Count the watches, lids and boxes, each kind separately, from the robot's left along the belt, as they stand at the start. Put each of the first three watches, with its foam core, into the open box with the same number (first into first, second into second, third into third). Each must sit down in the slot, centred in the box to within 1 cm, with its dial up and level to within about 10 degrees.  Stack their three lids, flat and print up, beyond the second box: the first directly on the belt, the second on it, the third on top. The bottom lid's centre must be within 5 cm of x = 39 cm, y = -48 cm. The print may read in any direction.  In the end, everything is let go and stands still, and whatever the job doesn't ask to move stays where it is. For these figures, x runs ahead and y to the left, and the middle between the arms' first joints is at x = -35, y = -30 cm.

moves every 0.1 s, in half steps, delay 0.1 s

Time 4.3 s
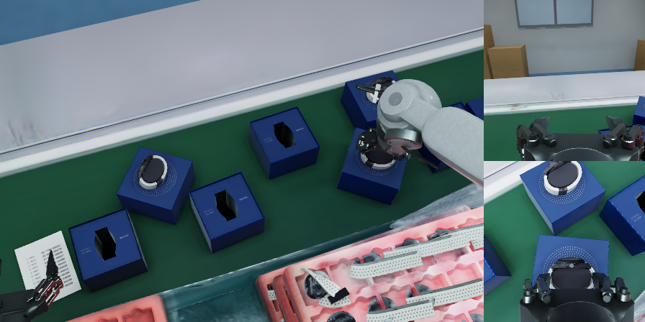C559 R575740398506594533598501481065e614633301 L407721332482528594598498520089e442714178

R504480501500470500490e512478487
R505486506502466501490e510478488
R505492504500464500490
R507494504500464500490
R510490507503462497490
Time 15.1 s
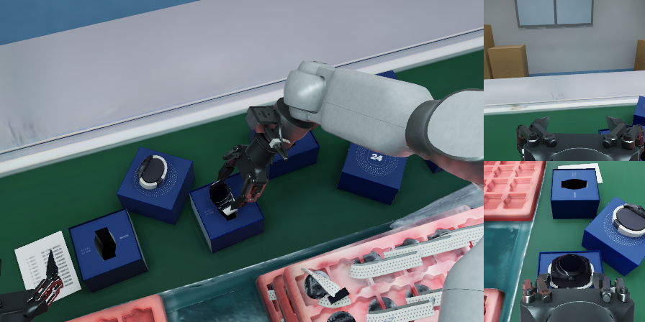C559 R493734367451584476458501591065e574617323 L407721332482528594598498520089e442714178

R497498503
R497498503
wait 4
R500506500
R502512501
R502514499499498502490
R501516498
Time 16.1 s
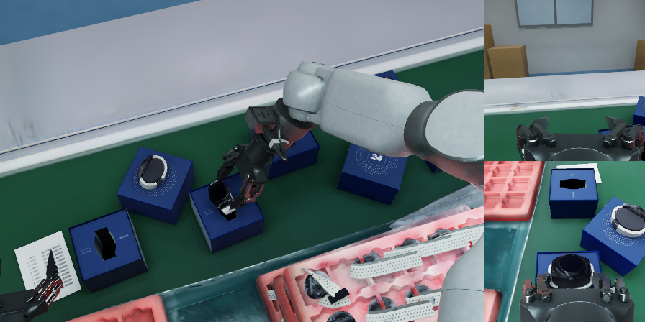C559 R492735368450584476458501591065e573618323 L407721332482528594598498520089e442714178

R501516498
R501514498
R501512498
R501512498
R501510498496500507490
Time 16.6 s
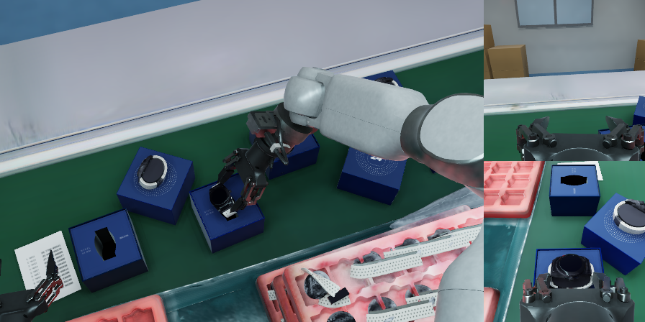C559 R493738367450583476458501591065e573621324 L407721332482528594598498520089e442714178

R500508500492500512490
R506508502491500516490
R508506502491502516490
R510508503491502516490
R508506502493502517490
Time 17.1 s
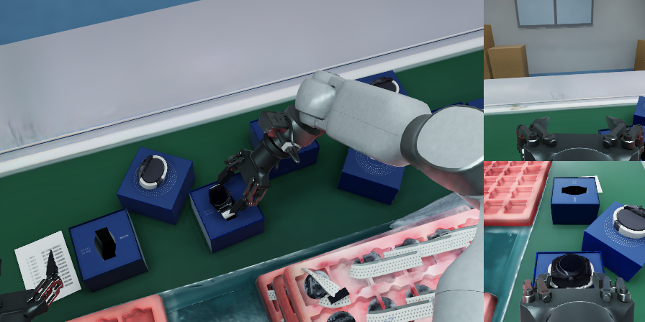C559 R492739367440575471457501590065e574628324 L407721332482528594598498520089e442714178

R508510502491502516490
R508510500491502516490
R508512502491502516490
R506510500490500518490
R506512502494502513490
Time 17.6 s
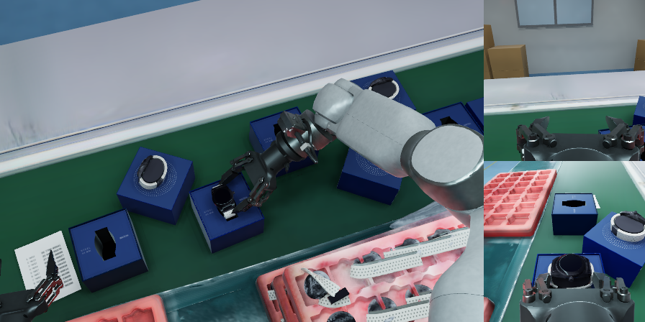C559 R492740368428560465457501590065e574639324 L407721332482528594598498520089e442714178

R501512498495502509490
R497504495496500505490
R500504500
hold
hold
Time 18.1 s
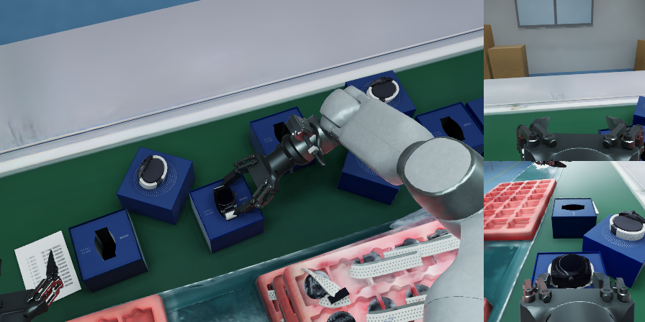C559 R493741368426557465457501590065e574644324 L407721332482528594598498520089e442714178

hold
hold
R499500498500500500520
R499500498500500500520
R500500500500500500516
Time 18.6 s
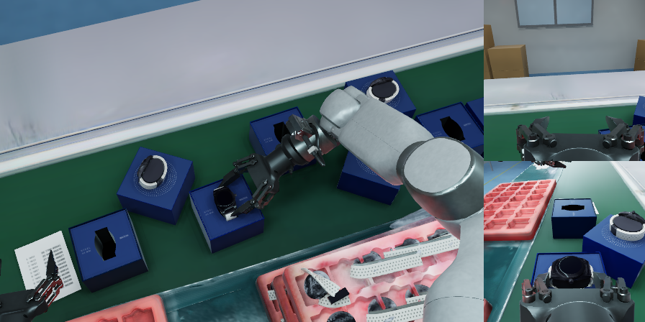C559 R492741367426557464457501590073e574644324 L407721332482528594598498520089e442714178

R503500503
hold
hold
hold
R507466504
R514432510501504498500
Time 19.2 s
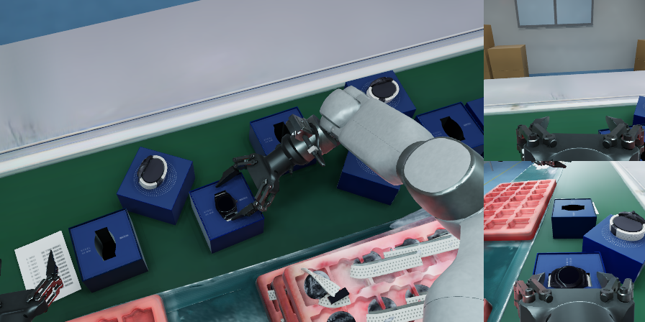C559 R492740367426557464457501590083e574643324 L407721332482528594598498520089e442714178

R491434524503518490506
R464454531502530486506
R445466517500532485500
R445472515501532484500
R445478515503530484500
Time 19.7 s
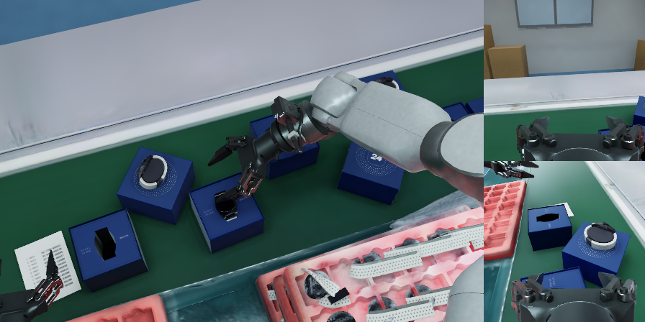C559 R485730374427565482479504598088e580628322 L407721332482528594598498520089e442714178

R441482516503530484500
R440488513501532484500
R437490508500528485500e478482504
R456492501500514492500e486494504
R461494503500514494500
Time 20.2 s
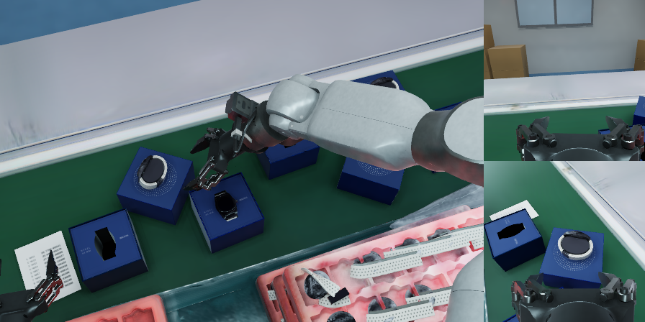C559 R472727379435576502508504600088e577619322 L407721332482528594598498520089e442714178

R470502510501520490500
R460498503500514492500
R466496500502510494500
R475498505501510496500
R479500500499508496500
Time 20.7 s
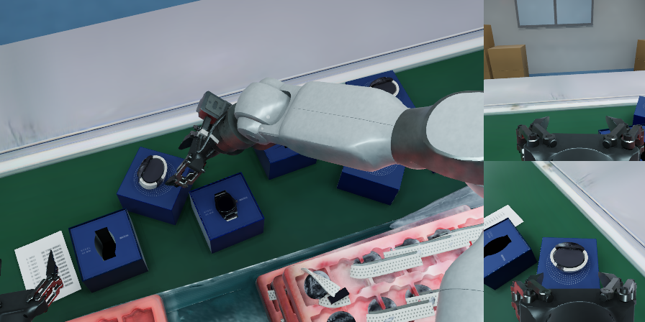C559 R466728382441580512523502597088e572618324 L407721332482528594598498520089e442714178

R480500502499506496500
R480500502501506496500
R484502506501508496500
R484504499499508496500
R489502497
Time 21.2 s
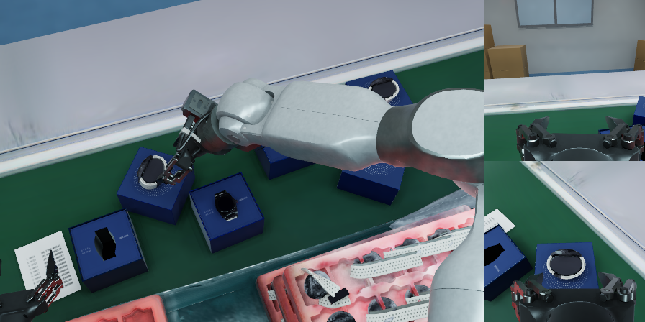C559 R462728383445582517531501595088e569618324 L407721332482528594598498520089e442714178

R493500496e487490500
Re492492500
hold
hold
hold
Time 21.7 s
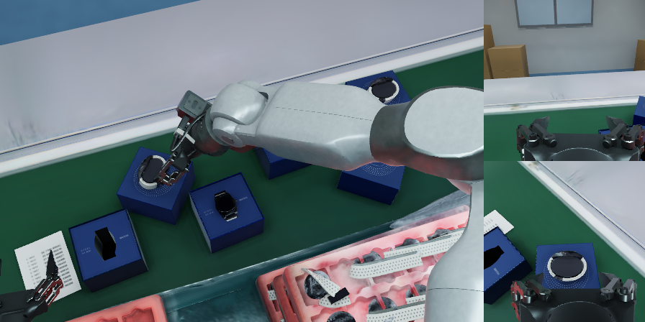C559 R461728383446582517532501595088e566618325 L407721332482528594598498520089e442714178

R481526501
R463550504500502500500
R467550498
R471546500
R472544510
R482532505500502500462
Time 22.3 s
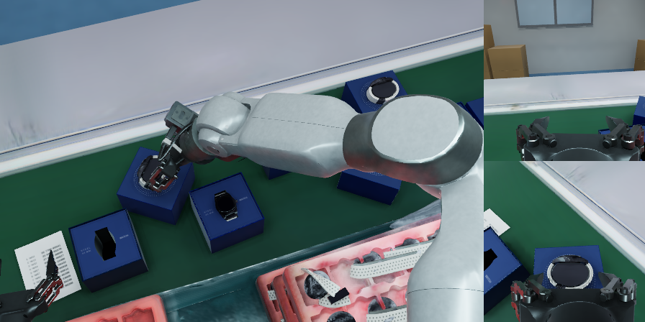C559 R455737384446582518532501595088e559623326 L407721332482528594598498520089e442714178

R490514497500502500462
R498500501500500500473
R500500500500500500487
R499500502500500500487
R499500502500500500487
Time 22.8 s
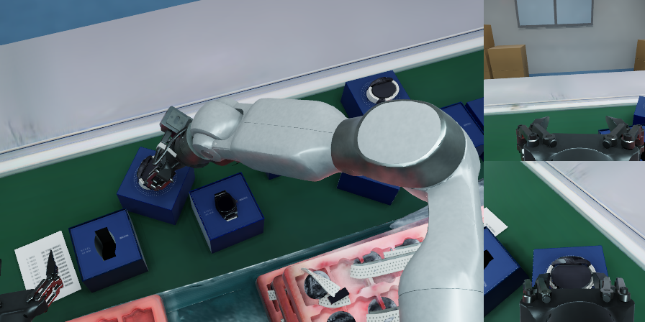C559 R453740384447583518533501594065e556625327 L407721332482528594598498520089e442714178

R501488496500488500490
R502476492500476500490
R505478497502470501490
R504486499502466501490
R506498493501462498490
R504500495502462499490
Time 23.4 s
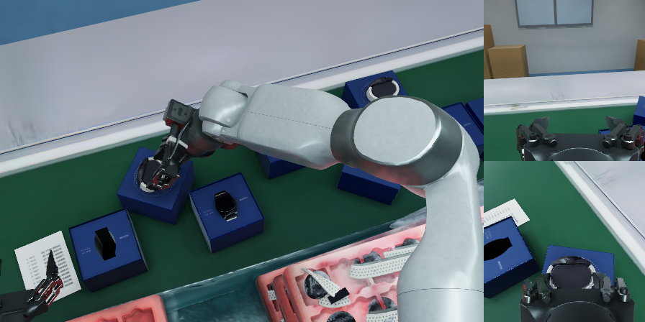C559 R453736381443582503507502600065e554624327 L407721332482528594598498520089e442714178

R504502493502462501490
R505504491500462500490
R506504493501464498490
R502504492502464499490
R499508496502474499490
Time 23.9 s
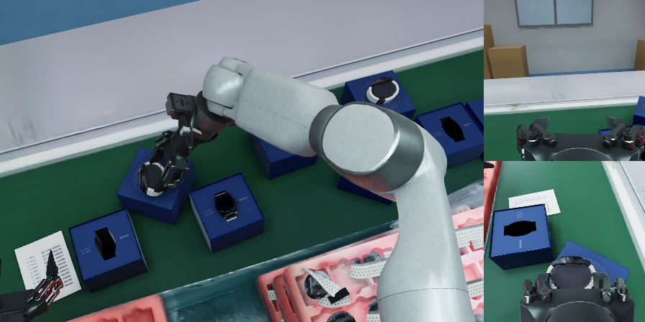C559 R455736377446582483472501596065e547628327 L407721332482528594598498520089e442714178

R500516500501486498490
R501518498500490500490
R501518496500490500490
R503514497500492500490
R500506500
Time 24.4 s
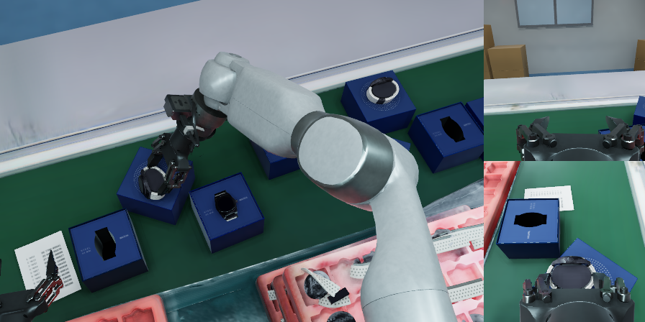C559 R455739376448582476459501591065e541633327 L407721332482528594598498520089e442714178

hold
hold
hold
hold
R500500500501500498520
R500500500501500498520
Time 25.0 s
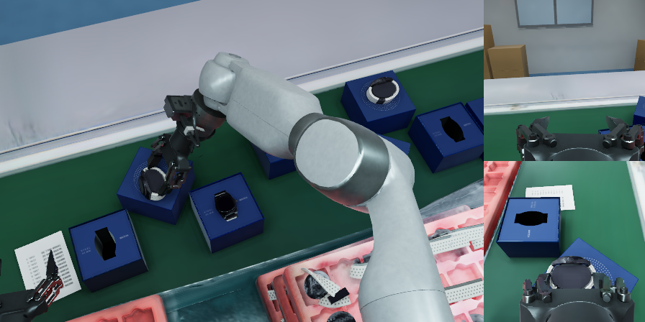C559 R455739377449582476458501591067e540634327 L407721332482528594598498520089e442714178

R500500500500500500516
hold
hold
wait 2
R517472507
R533442514
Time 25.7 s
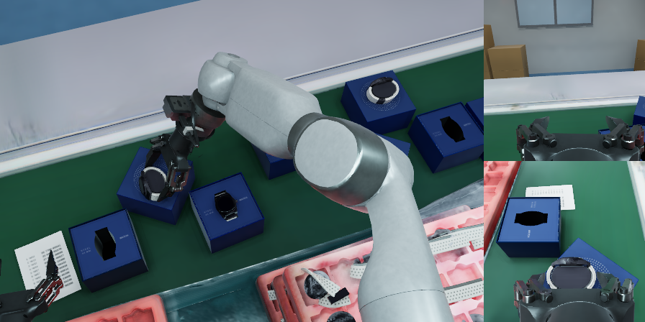C559 R455738376449582475458501591083e541632327 L407721332482528594598498520089e442714178

R553440531507494496506
R566458537513486491506
R558476528511486491500
R558486530513486491500
R566492532516480490500
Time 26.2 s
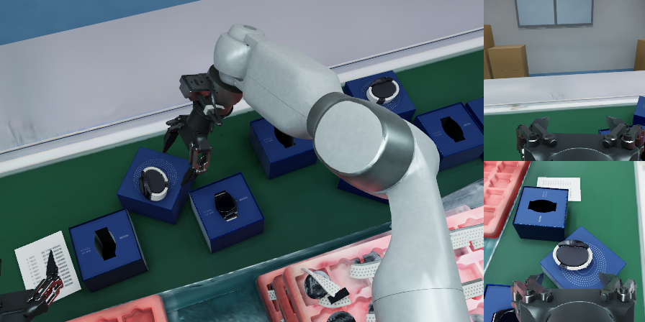C559 R469729382457587477448496585088e545625327 L407721332482528594598498520089e442714178

R557494527513484491500
R556492529516486490500
R564492532518480489500
R553492526513484491500e519490499
R555494527513484491500e519492499
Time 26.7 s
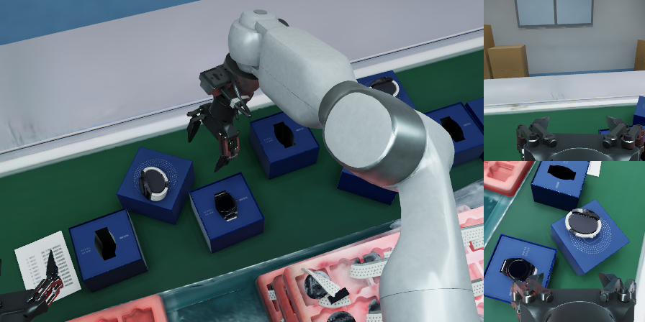C559 R484728389469594483434491574088e548621327 L407721332482528594598498520089e442714178

R559494526515480492500
R555494525513486491500
R555492525513486491500
R563494527516480490500
R557494525513484491500
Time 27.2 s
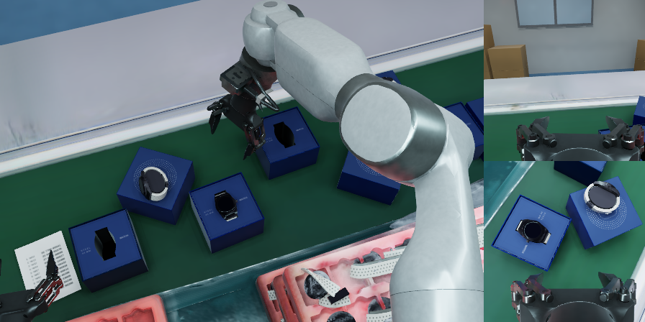C559 R498728396479597491421488560088e552617326 L407721332482528594598498520089e442714178

R559494526515484492500
R565496528517480491500
R562496523513484491500e539490495
R560496524512484493500e545494495
R559496526516482496500
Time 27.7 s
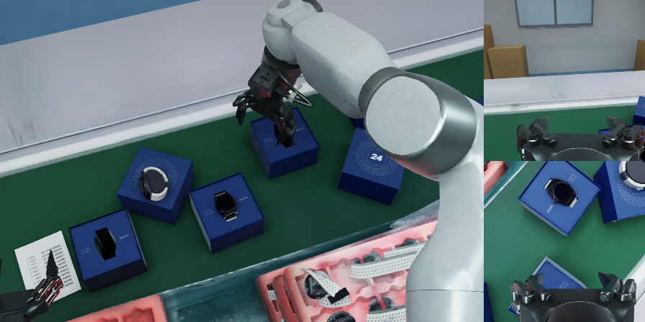C559 R513727403487599502411488545088e558612325 L407721332482528594598498520089e442714178

R560498524514484496500
R562496523514484494500
R567498526516482494500
R565498521514484496500e549496490
R568500524514486494500e552500488
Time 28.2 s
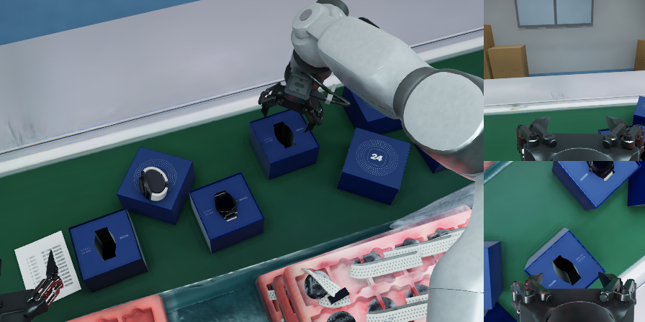C559 R529727410492599514405488527088e568610323 L407721332482528594598498520089e442714178

R563500527516482496500
R560500524515484498500
R568500524514484496500
R570500525516482496500
R568500524516484496500
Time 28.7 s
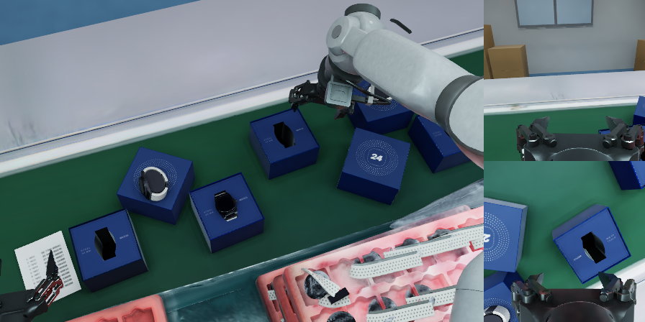C559 R543727417492596526401489511088e577610320 L407721332482528594598498520089e442714178

R570502523516486496500
R570502525516484496500
R570504525513484498500
R572504526515484498500
R575504529516484496500e521504492
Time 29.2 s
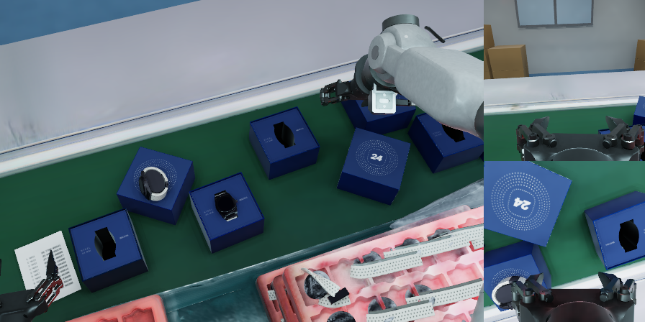C559 R560727425489591540401492490088e587611317 L407721332482528594598498520089e442714178

R577506523514484496500e517504493
R577502527516484494500
R570504525515486498500
R563508519511488497500
R554508514509490497500
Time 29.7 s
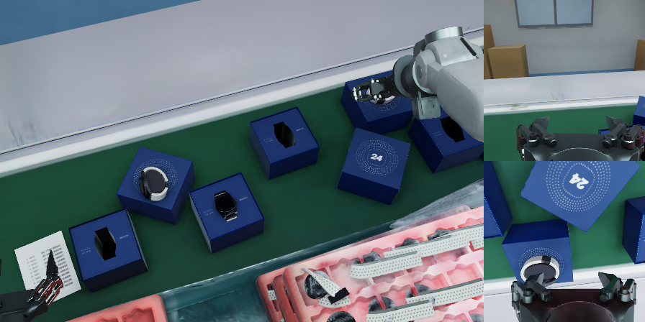C559 R576727431484585550403497475088e592613315 L407721332482528594598498520089e442714178

R531504509504496499500
R525506506502498499500
R522504509504494499500
R527504508504494499500
R528504504504498499500
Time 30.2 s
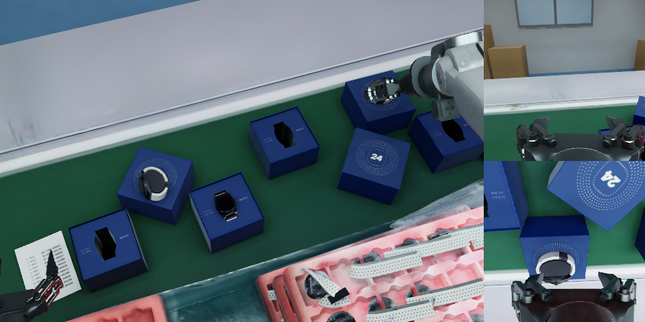C559 R581728434482583553405499469088e593616315 L407721332482528594598498520089e442714178

R522504504504498499500
R518504503502496499500
R520504504
R519502506502498499500
R513502504
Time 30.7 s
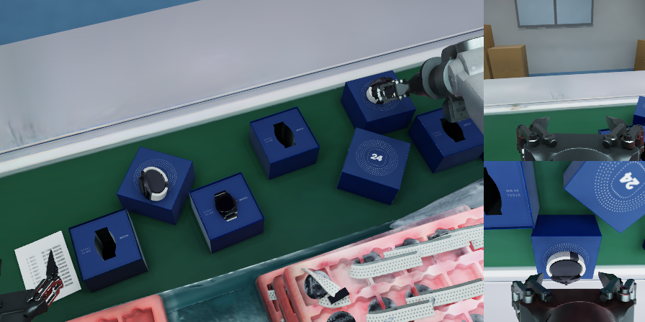C559 R585728435481582554406500467088e593618315 L407721332482528594598498520089e442714178

R509504498
R504502499
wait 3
R497526516500496500500 L510500509498508501500
R492548535500492500500 L521500521493518504500
R489546528501494498500 L515498519494514505500e436492510
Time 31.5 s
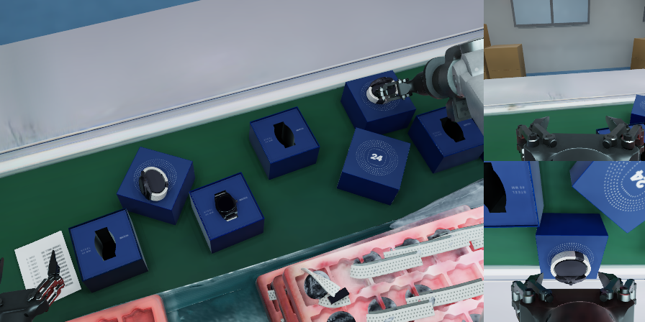C559 R586730438479581555406500465088e592623317 L408721333485530594599499516089e439714179

R485544523 L522498525493520504500e421488518
R483542528 L538506534488532507500
R486532519500498500462 L538500541487534509500
R488518505499498498462 L538502541485534508500
R496502501500500500473 L538502541485534508500
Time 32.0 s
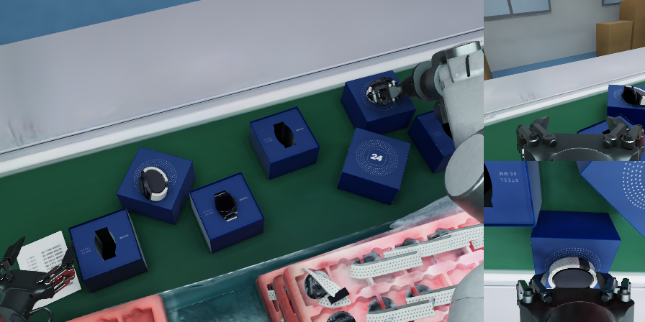C559 R584739443479581554407501463072e583638321 L417721341507539592599505491089e420711188

R495498503500500500487 L534504541487534509500e407464568
R495498503500500500487 L536506540487534509500e412456572
R497498503500500500487 L534508539484534510500
R495482494500512500490 L538508541485534508500
R494466484499524502490 L534510541487532509500
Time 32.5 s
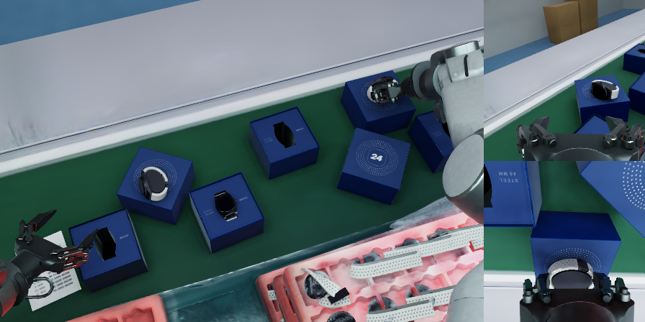C559 R585740443482582555406502466065e585635320 L429722352534552578590508456089e399701209

R489464474498532506490 L532512541486532511500
R493474473501538504490 L532512541484534510500e459442596
R488488469499538504490 L531512543485534508500e468440599
R484492470498536506490 L527514542485532508500
R487492473498536506490 L532516541484532510500
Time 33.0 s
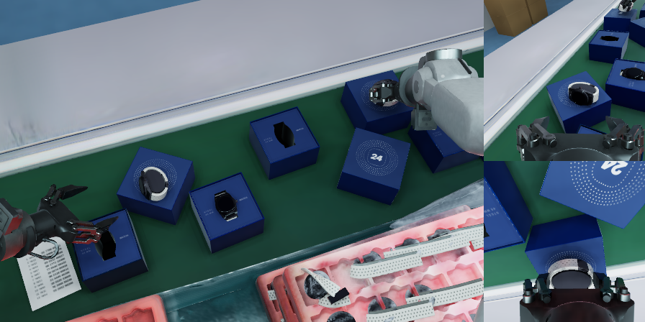C559 R584735436500582557400501499065e591621317 L439725362551564557571507430089e392688233

R490496472499538504490 L534514541486532511500
R490496472499538502490 L533514543487532509500
R486496471499536504490 L532516541485532508500
R485496473499536504490 L525516537485528508500
R485496475499536504490 L517514532488522507500
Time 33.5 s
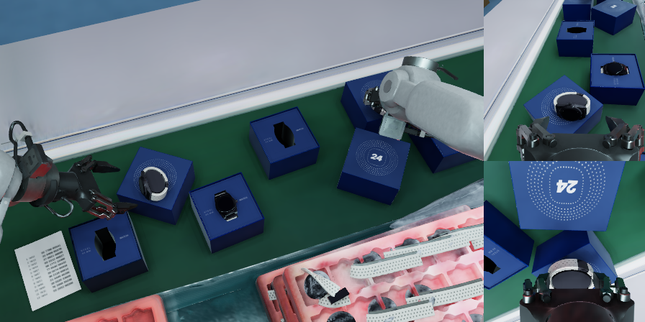C559 R585735429519583553407499535065e592618316 L450728371560573532545501411089e397676257

R483496474498536501490 L503510518493510504500
R485498475498536501490 L494506507
R483500474499534502490 L494504500
R487502473499536502490 Le490486499
R488502471498536501490 Le487486500
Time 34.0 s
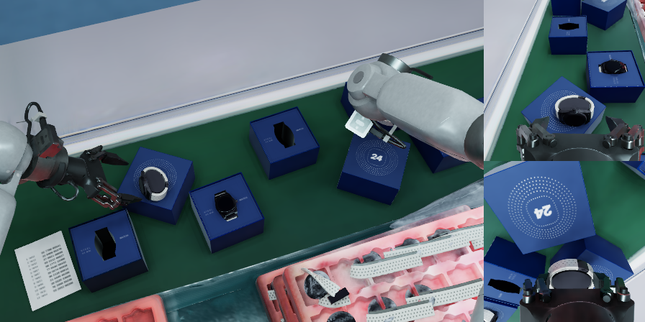C559 R583734421535583543425498566065e587618319 L451729373561575526541499409089e402671266

R487500475498536501490 L494502500
R488500478499536502490
R488500478499536502490
R490500476498536501490
R490500476498536501490
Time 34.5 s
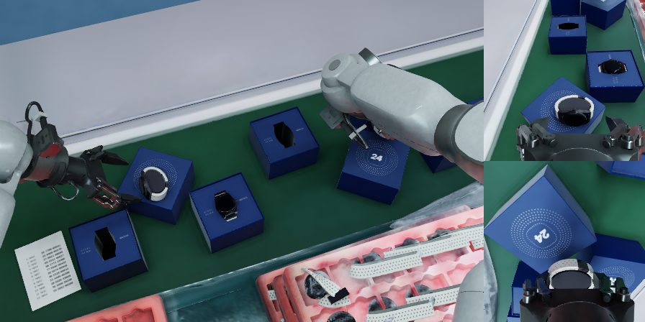C559 R582734413546585526452499588065e579621322 L451729373560576526541499409089e401670266

R490500476500538500490
R490500476500538500490 Le490488499
R488500476498536501490 Le490488499
R490500476499536502490 L496502499
R492500479499538502490
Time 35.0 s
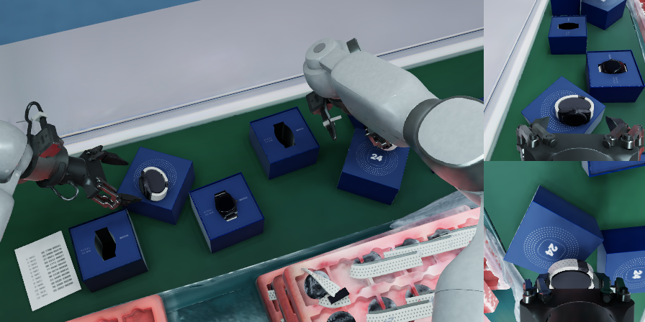C559 R581734405551585508486499599065e571625325 L450729374560576527541500409089e400668266

R492500477498538501490
R493508481500534500490
R493514483500526500490e458518508
R495514488498516499490e465510506
R502506499501510496490
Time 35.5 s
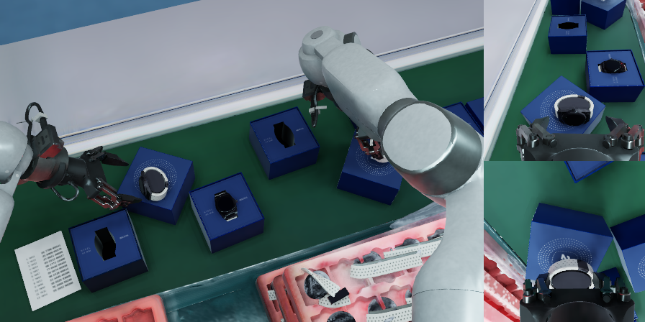C559 R579736400550586493512501599065e564630326 L450729373560576526541499409089e400668266

R501510496501510498490
R500514492500508500490 Le492490500
R498514493500508500490 Le492488500
R497512495500508500490e474508503
R498506499500504500520e477502501
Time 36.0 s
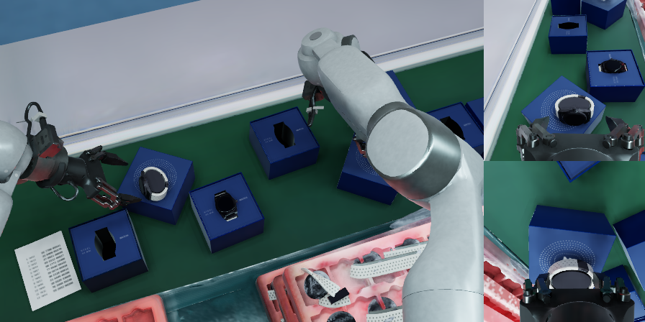C559 R578739398548587488522501598065e560633327 L450729373560576527541499409089e399667266

R505496506501498496520
R503496505500498500516
hold
hold
hold
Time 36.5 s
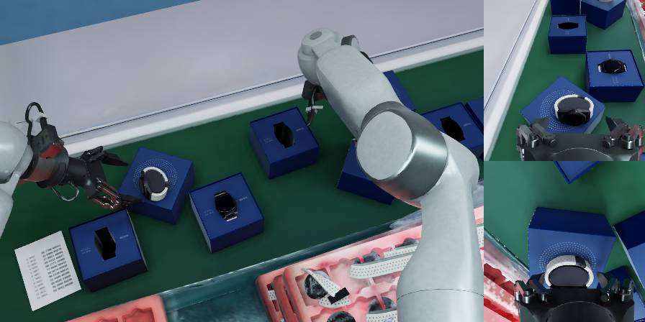C559 R579739398550586489521501598083e560632327 L451729373560576526541499409089e399667266

hold
R498502499502500513500
R498502499505500526500
R506498500508502536500
R508496500509504538500
R506498495507502540500e592468473
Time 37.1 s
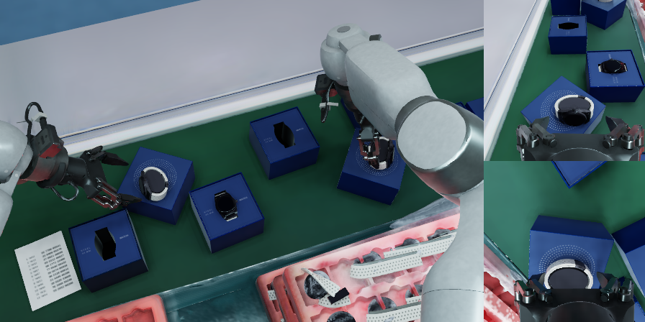C559 R577740399530595493520501598083e572626324 L450729373560576527541499409089e399667266

R505498497507502540500e586476470
R511498499509502538500
R509498498509504540500
R507500496507504540500
R508500500509504540500
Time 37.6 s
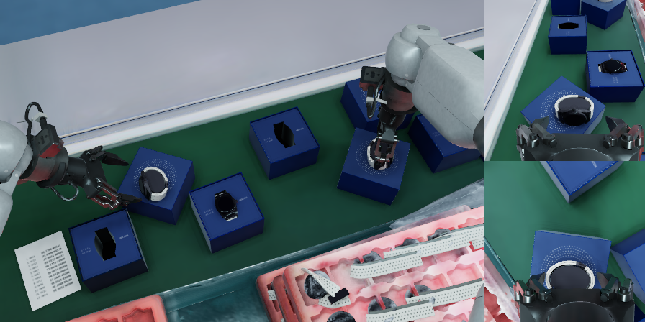C559 R576739399494600500520501598083e592624317 L450729373560576527541499409089e399667266

R509502498509502540500
R512504495507502538500
R513504498507504538500
R511504497507504538500 Le494490500
R516506496506504537505 Le494490500
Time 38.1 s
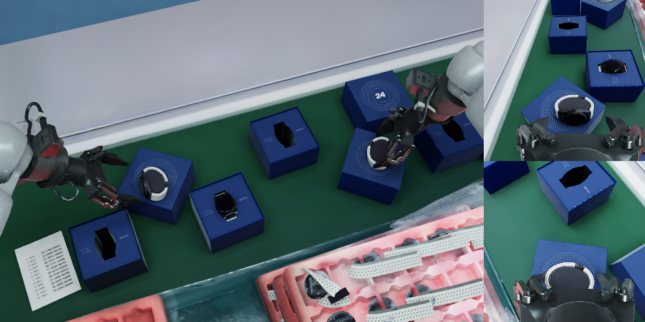C559 R574739399462592507519500598083e603630311 L451729373560575527541499409089e399666266

R514506496506504537505
R515508498507504533500
R516510496505502531500
R515512498502502515500
R511514499
